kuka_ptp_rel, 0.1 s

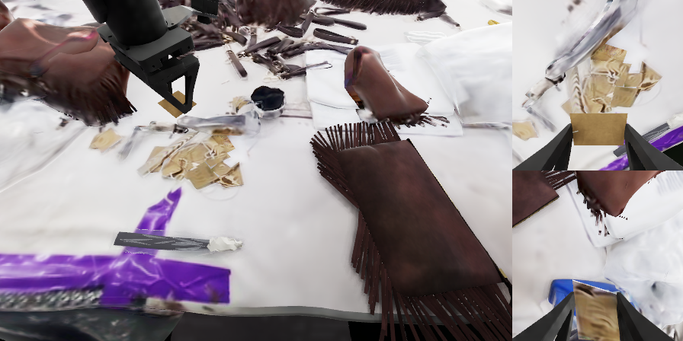R joints -142 81 123 -99 -94 50 86, 464 -425 225, 34 4 -94, 87 -40 29, 38. L joints 117 -42 -111 123 115 33 -71, 462 151 138, 3 -4 -100, -67 -75 1, 48. Torso joints 162. Base. Camera 218 23 332, 52 1 -86, 2 -100 0

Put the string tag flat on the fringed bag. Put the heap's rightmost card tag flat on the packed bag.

R: PTP_REL {A1 -0.31, A2 0.42, A3 -0.06, A4 0.86, A5 0.00, A6 -0.56, A7 0.46}
R: GRIP(35.0)
L: GRIP(45.0)
